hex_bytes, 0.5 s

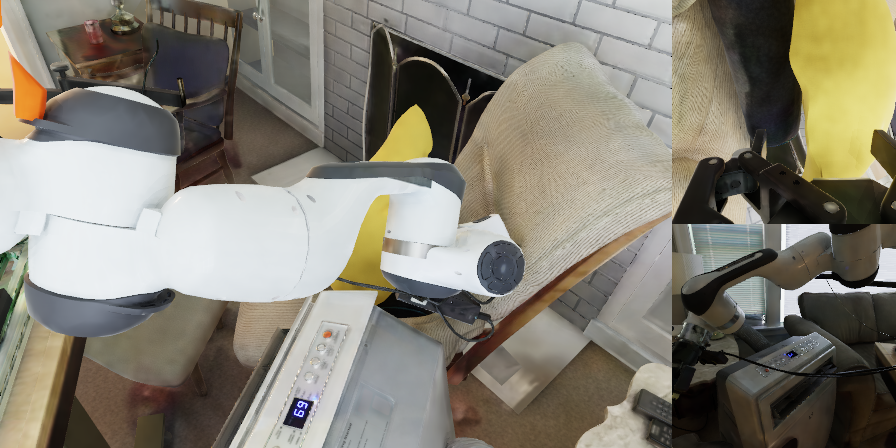R 169 659 648, -10 65 76, -94 -32 15, 84. Camera 898, 0 68 73, 100 0 0

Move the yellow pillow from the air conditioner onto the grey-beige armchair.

731A3A36C800800800000
